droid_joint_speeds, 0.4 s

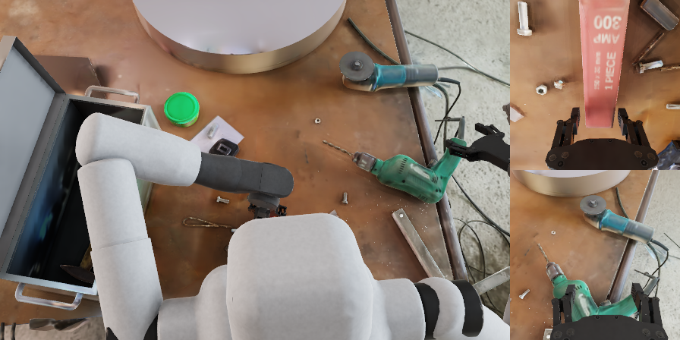R joints -22 43 56 -118 11 57 72, 359 -431 253, 74 31 -59, 40 -92 2, 72. L joints -105 8 127 -109 8 -10 -52, 285 2 43, 8 -2 -100, 35 94 0, 51. Camera -38 47 1151, 37 -2 -93, -9 -100 -1

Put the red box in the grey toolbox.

[0.00, 0.00, 0.00, 0.00, 0.00, 0.00, 0.00, 0.00, 0.10, 0.04, -0.04, 0.02, 0.08, 0.00, -0.06, 0.29]
